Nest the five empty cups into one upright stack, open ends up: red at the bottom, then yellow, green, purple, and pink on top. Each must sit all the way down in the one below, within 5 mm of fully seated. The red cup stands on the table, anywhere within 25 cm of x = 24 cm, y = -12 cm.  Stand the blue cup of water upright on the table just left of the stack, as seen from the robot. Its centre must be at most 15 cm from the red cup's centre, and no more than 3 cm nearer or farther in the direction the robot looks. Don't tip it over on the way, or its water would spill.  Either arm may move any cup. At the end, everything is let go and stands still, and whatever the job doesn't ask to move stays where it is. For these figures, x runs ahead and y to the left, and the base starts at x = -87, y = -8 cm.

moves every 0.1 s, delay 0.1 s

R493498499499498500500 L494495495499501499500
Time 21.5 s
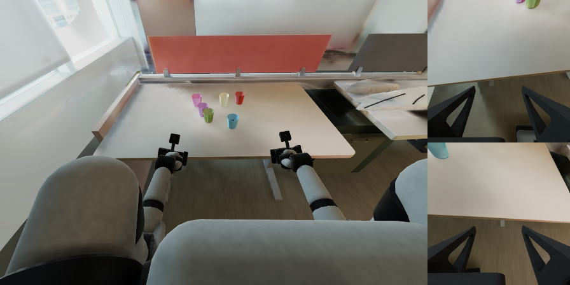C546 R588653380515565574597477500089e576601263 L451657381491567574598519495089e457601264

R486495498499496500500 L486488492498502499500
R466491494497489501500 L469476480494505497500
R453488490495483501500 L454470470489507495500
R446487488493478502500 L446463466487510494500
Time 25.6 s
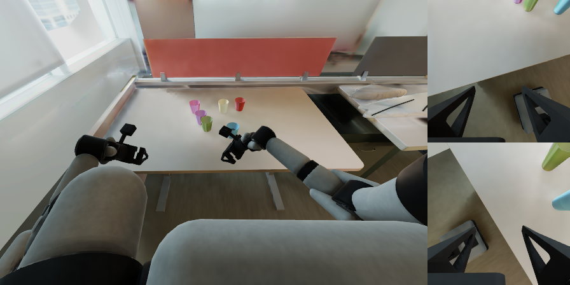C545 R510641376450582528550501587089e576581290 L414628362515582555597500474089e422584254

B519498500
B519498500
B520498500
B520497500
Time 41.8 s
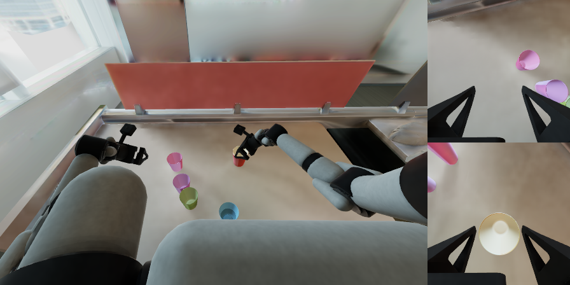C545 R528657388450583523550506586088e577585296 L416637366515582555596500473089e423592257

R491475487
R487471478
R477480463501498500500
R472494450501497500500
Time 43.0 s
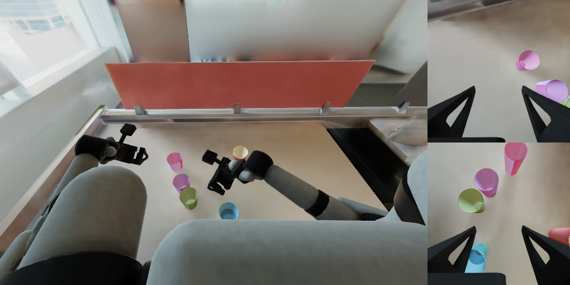C545 R495646339448582523541501591088e583597276 L416637366515582555596500473089e423592257

R467504466
R472508478
R481510493
R488512500
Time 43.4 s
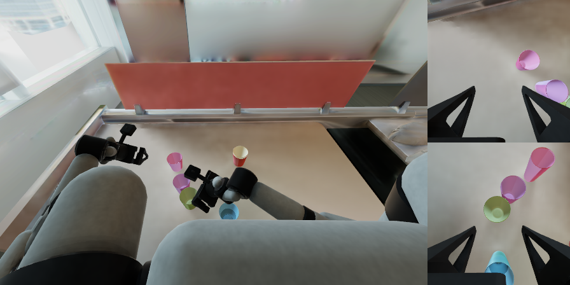C545 R483648327447582523539500592088e576602272 L416637366515582555596500473089e423592257

R492508500
R493503500
R496501500
hold
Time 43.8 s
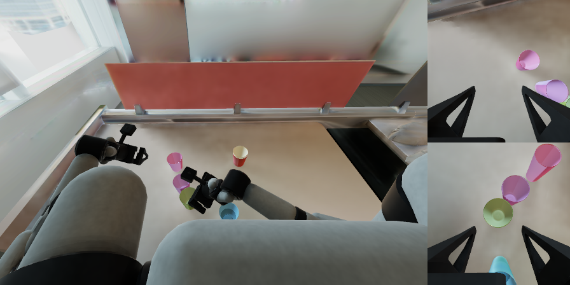C545 R479651327448582523540500592088e573603272 L416637366515582555596500473089e423592257

hold
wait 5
R498506500
R497512500
R492519501
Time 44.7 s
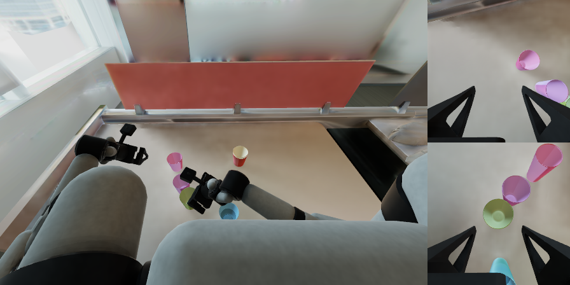C545 R479653327447582523539500592088e571604272 L416637366515582555596500473089e423592257

R486523504
R481518506
R480510507
R482502507
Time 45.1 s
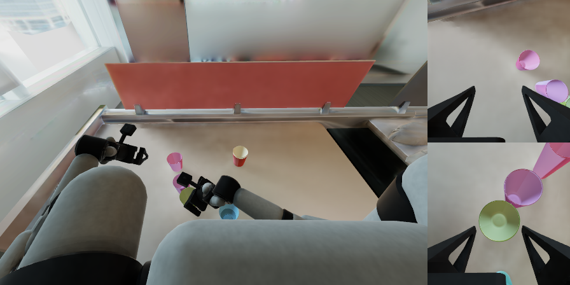C545 R474661329448583522540500592088e566605273 L416637366515582555596500473089e423592257

R486500506
R491499504
R494499502
R497499501500499500473
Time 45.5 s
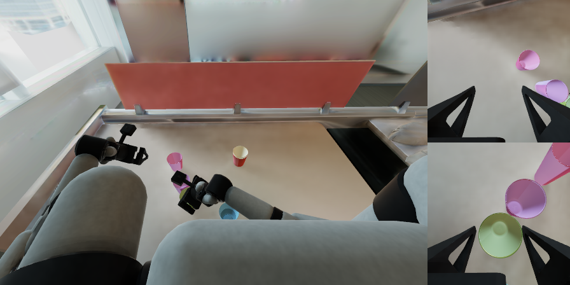C545 R469662331448582523540500592088e561605275 L416637366515582555596500473089e423592257

R498499501500499500473
R500499501500499500485
R501499501500499500488
R502492501500500500488
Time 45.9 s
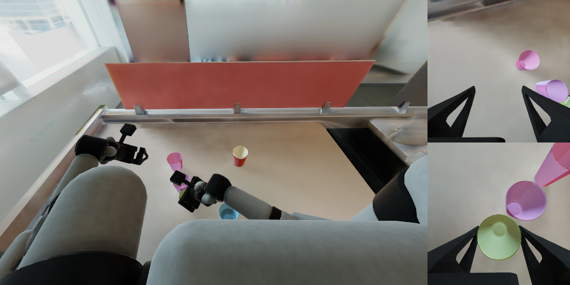C545 R468662331448582523539500592074e561605275 L416637366515582555596500473089e423592257

R502484502499500500488
R511472511
R519465519
R534468534
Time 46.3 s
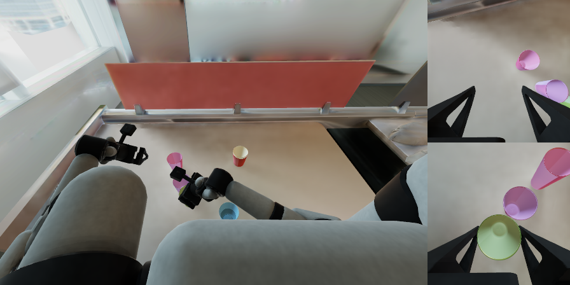C545 R470655333447582521539501592074e563603277 L416637366515582555596500473089e423592257

R542474541
R548479544
R547479543
R546479543
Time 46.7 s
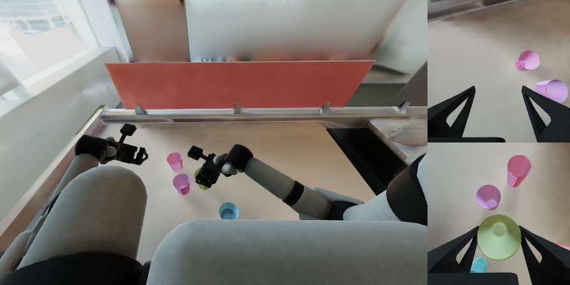C545 R486645348448583521539501592074e573596285 L416637366515582555596500473089e423592257

R546478544
R546479544
R547481544
R542484538
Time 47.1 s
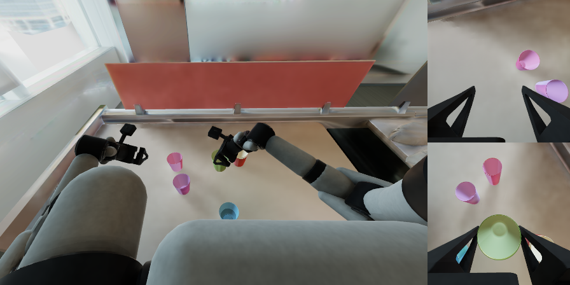C545 R503637366447582522539501592074e582587290 L416637366515582555596500473089e423592257

R535484532
R522489520
R515492514
R506496506
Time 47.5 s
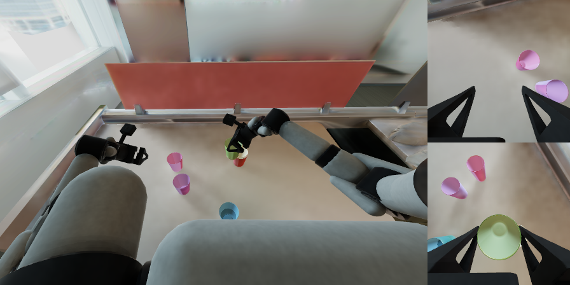C545 R516632377448582522539500592074e586580294 L416637366515582555596500473089e423592257

R503497502
R501497501
R501497501
R501497501
R501497501
R501497501
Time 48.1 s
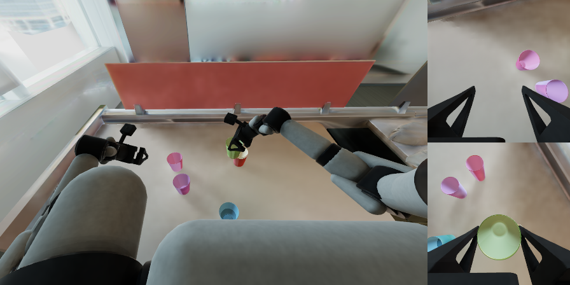C545 R517632377448582522539501592074e587579294 L416637366515582555596500473089e423592257

R501498501
hold
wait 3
R506499506
R511498512
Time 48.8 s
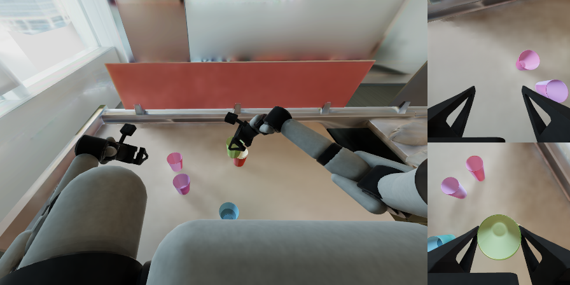C545 R517632378448582522539501592074e587579294 L416637366515582555596500473089e423592257

R522502522500500500490
R527507528499500501490
R522521521
R510531511
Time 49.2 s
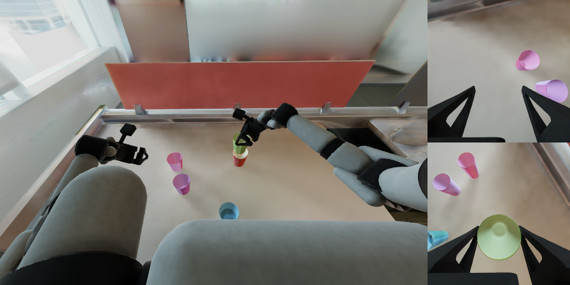C545 R527633387447582521539502592074e586577297 L416637366515582555596500473089e423592257

R497535501
R496536497
R498531498
R498526500
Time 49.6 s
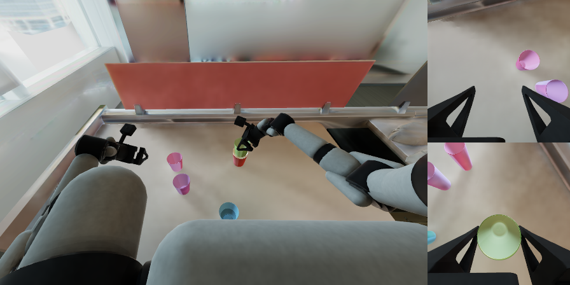C545 R528645388446582520538503592074e582580297 L416637366515582555596500473089e423592257

R498520500
R498517500
R499512500
R499508500
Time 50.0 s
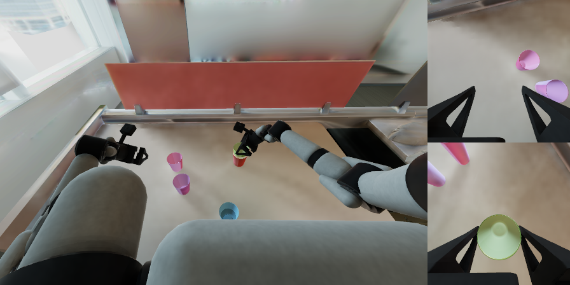C545 R528653388446582520538503592074e579582298 L416637366515582555596500473089e423592257

R499505501500500500516
R500504501500500500516
R500503500500500499513
R499502500
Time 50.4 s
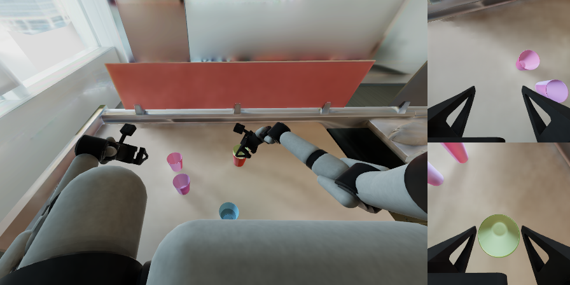C545 R528654388446582520538503592087e578582298 L416637366515582555596500473089e423592257

R499502499
R499502499
R499502499
hold
R498492499
R497483497
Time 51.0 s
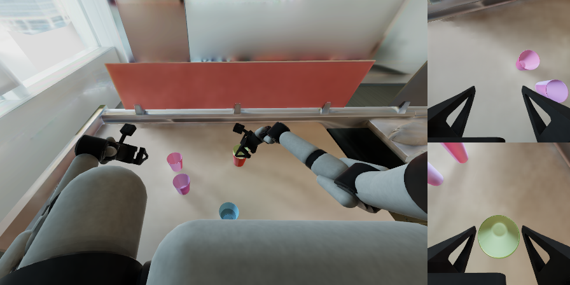C545 R527654388446582520538503592088e578582298 L416637366515582555596500473089e423592257

R485474487
R478471479
R464482466
R456496456501501500500
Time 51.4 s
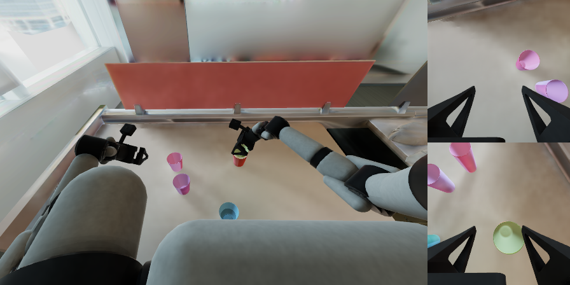C545 R520644383447582521538501592088e582582295 L416637366515582555596500473089e423592257

R450506448
R450508447
R450504452
R445499452
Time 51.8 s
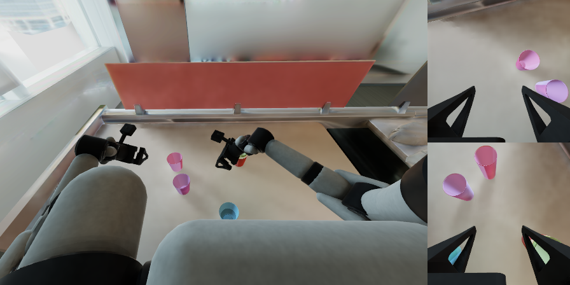C545 R501645364448583522540501592088e580590289 L416637366515582555596500473089e423592257

R446501454501499501500
R448503457
R455507468
R461508480
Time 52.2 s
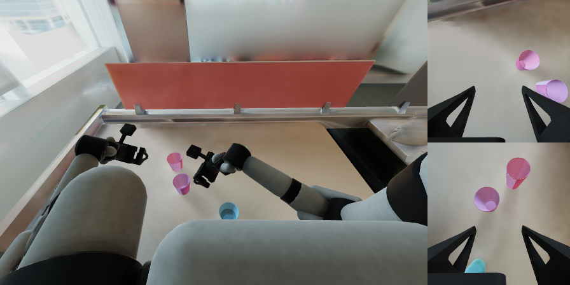C545 R480646346447582522538500592088e570597285 L416637366515582555596500473089e423592257

R475512494
R484512500
R490509501
R494506500
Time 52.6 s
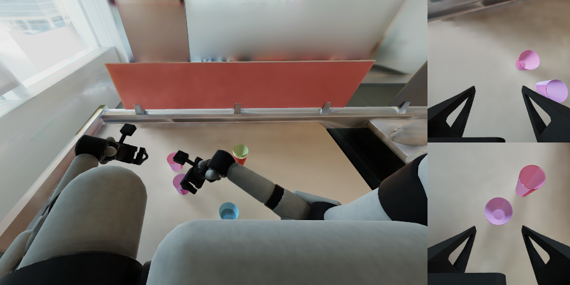C545 R470650344447582522539501592088e562600284 L416637366515582555596500473089e423592257

R496501500
R498501499
hold
hold
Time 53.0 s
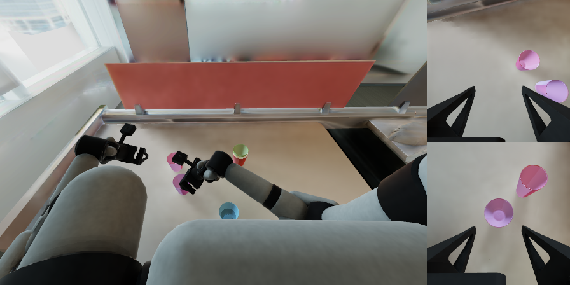C545 R469651344447582522539501592088e560600284 L416637366515582555596500473089e423592257

hold
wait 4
R498506501
R497512501
R492520502
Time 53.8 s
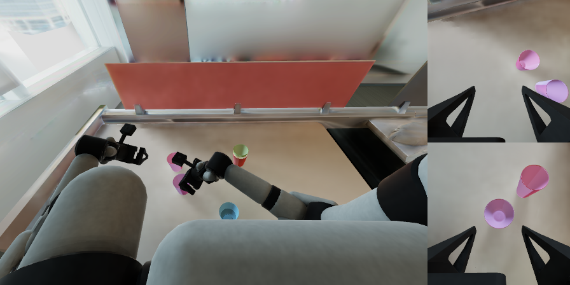C545 R469652344447582522538500592088e559600284 L416637366515582555596500473089e423592257

R486524504
R482518507
R480510509
R482502510
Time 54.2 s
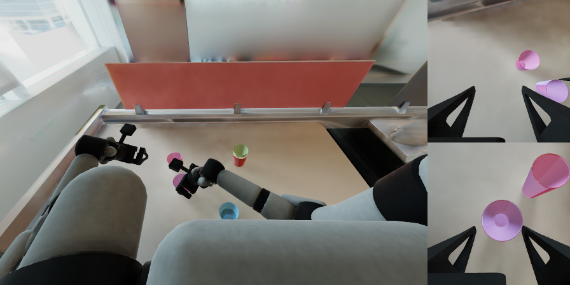C545 R464661344447582521538500593088e554601285 L416637366515582555596500473089e423592257

R486499508
R492498506
R496498506
R499499505500501499473
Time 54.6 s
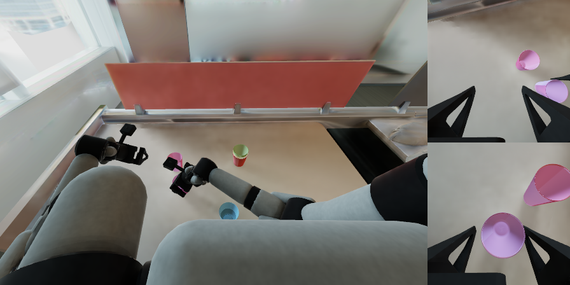C545 R458662347447582521538500593088e548600286 L416637366515582555596500473089e423592257

R500499504500501500473
R501498503500501500485
R503499503500501500489
R504492503500501500489
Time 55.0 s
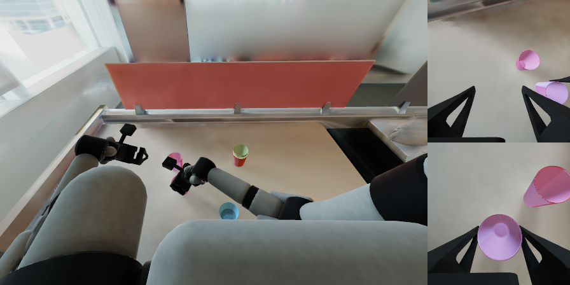C545 R457662347447582521538500593074e547599287 L416637366515582555596500473089e423592257

R505485504500501500489
R514471510
R524463516
R539465524
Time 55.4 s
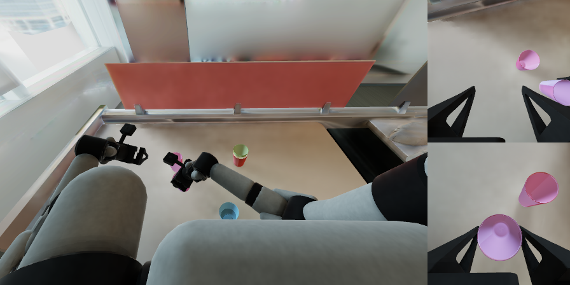C545 R459657348447582522539500592074e549599287 L416637366515582555596500473089e423592257

R549472529
R556479530
R556480529
R554478529
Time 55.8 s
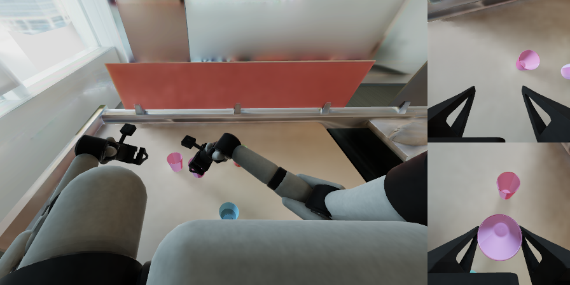C545 R479644360447582522539500592074e564593292 L416637366515582555596500473089e423592257

R553477530
R552476531
R551476530
R544479525
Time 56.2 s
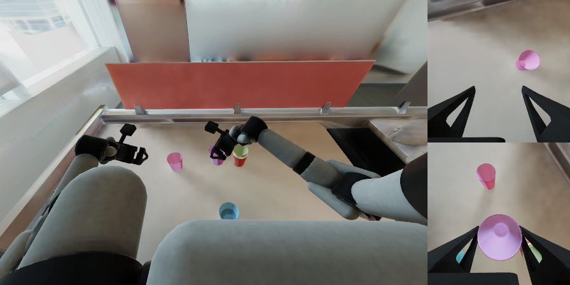C545 R500636372447582522540501592074e577585295 L416637366515582555596500473089e423592257

R538482521
R525488513
R516492509
R507496503
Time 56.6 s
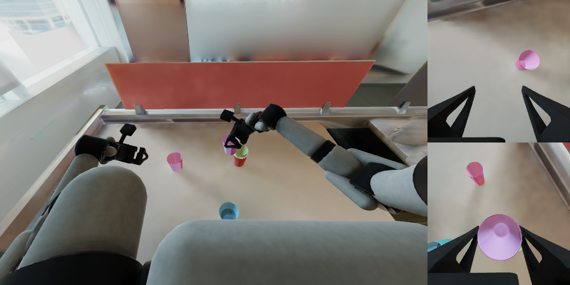C545 R513629380447582523539499592074e584579296 L416637366515582555596500473089e423592257

R503497501
R501498500
R500498500
R500498500
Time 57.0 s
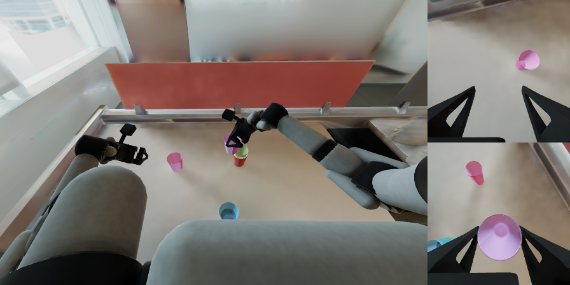C545 R514629380447582523539500592074e584579296 L416637366515582555596500473089e423592257

R501498500
hold
hold
hold
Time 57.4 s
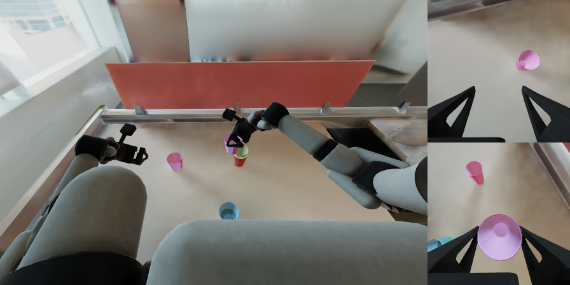C545 R515629380447582522539500592074e585578296 L416637366515582555596500473089e423592257

hold
R506498504
R512498508499500500490
R526502516497500501490
R535507520495500502490
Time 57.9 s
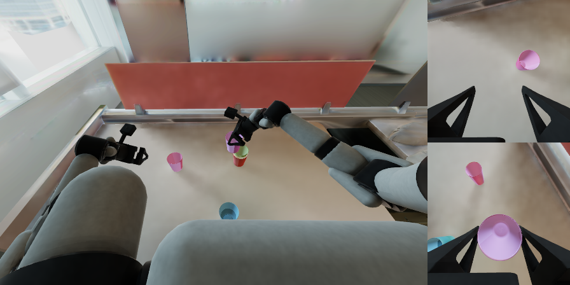C545 R517628382446581521538502592074e585577297 L416637366515582555596500473089e423592257

R529520516496501501490
R516530508
R502534500
R496534496
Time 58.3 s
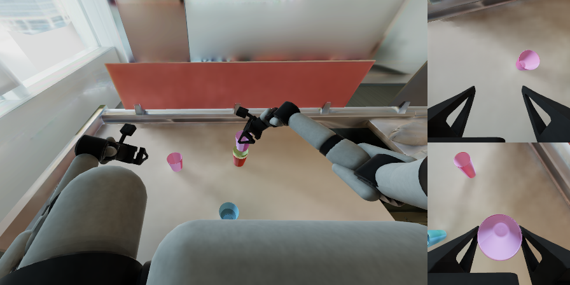C545 R528635389445581519539505592074e585576298 L416637366515582555596500473089e423592257

R497530497
R498526499
R499520501
R499517501
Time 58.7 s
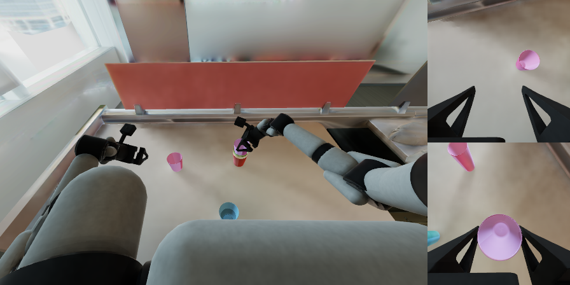C545 R527646388444581517538507592074e581580298 L416637366515582555596500473089e423592257

R499511501
R500507500
R500505500500501500517
R501505501500501500517
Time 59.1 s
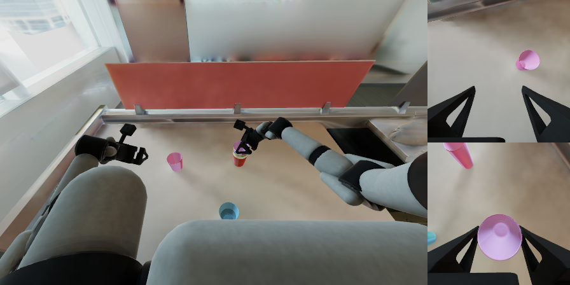C545 R527649388444581517538507592075e579581298 L416637366515582555596500473089e423592257

R500504500500501500513
R500503499
R500503499
R501503499
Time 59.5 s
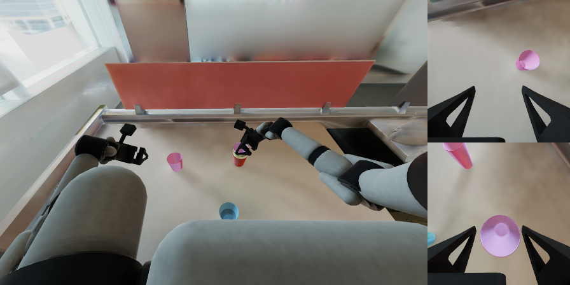C545 R527650388444581517538508592088e579581298 L416637366515582555596500473089e423592257

R500502500
hold
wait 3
R503493499 L508502499
R506485498 L515504499
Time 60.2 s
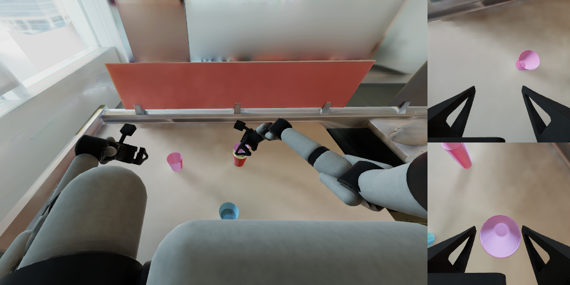C545 R527650388444581517539507592088e580581298 L416637366515582555596500473089e423593257

R524479490501506499500 L534509498
R543477483500512498500 L550517495
R559487476500521498500 L557521496500501498500
R567498473499528497500 L553521500
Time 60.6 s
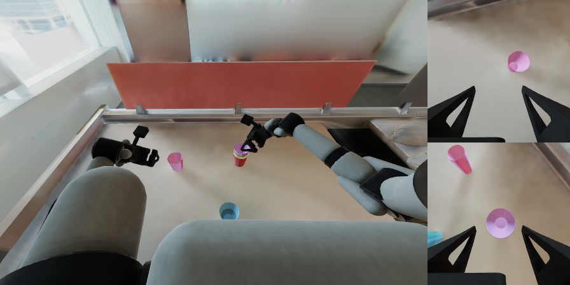C545 R536639385446580527550505587088e590581291 L430640365516582555596500472089e428597257

R563506468498530497500 L538519505
R554504469498529498500 L528516509
R552501471499529498500 L512512512
R554501471500529499500 L505507515
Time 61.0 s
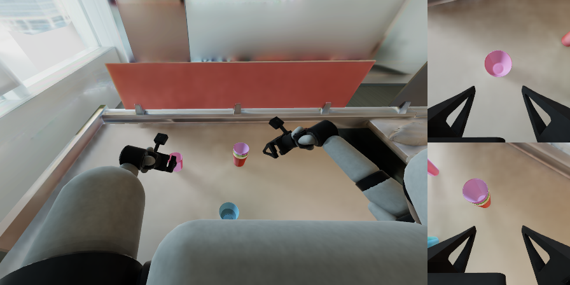C545 R563637376466582547583502556088e599588273 L445649365517583554596498472089e435603258

R548503472499523500500 L502503512
R538504474498517500500 L503502508
R523502482499510501500 L502499505
R514499490500505501500 L501498504
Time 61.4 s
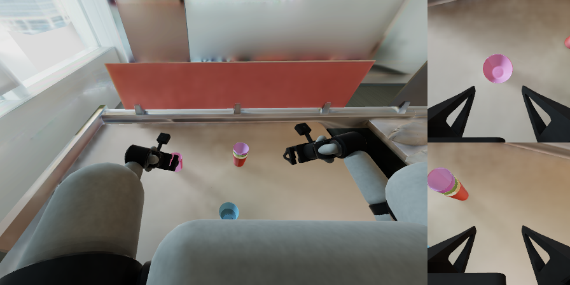C545 R583637366485582555596499528088e597597261 L445651368517582554596499472089e436603261

R504500495 L501498503
R499500497 L501498503
R497500499 L501498503
R497500499 L501498503
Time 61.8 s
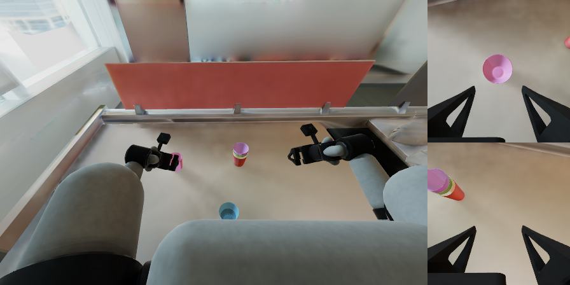C545 R586637365486582556597500525088e597598258 L446651369517582554596499472089e436603261

R498500499 L501498503
R498500499
hold
hold
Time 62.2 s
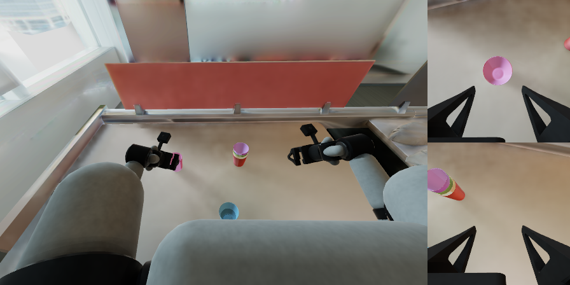C545 R586637365486582556597500525088e597598258 L446651369517582555596499472089e437603261

hold
L500506501
L500512503
L502520508
L504523515
L505517519
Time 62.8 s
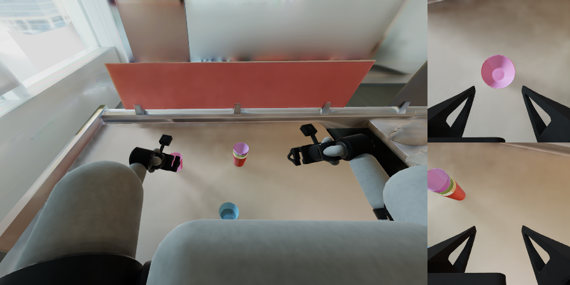C545 R586637365486582555597500525088e597598258 L446657372516582555596499472089e438603263

L505509521
L504501519
L504498516
L502498510
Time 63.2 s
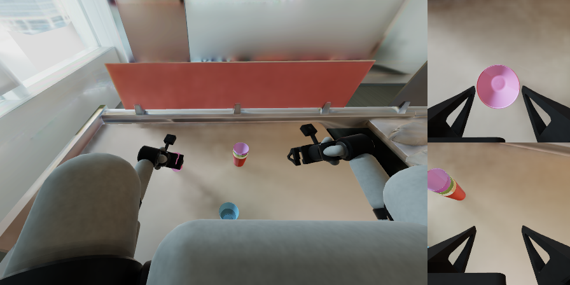C545 R586637365485582555597500525088e597598258 L448662378516582555596499473089e441602270

L502499506
L501500503500500499473
L501500502499500499473
L501500500499500499485
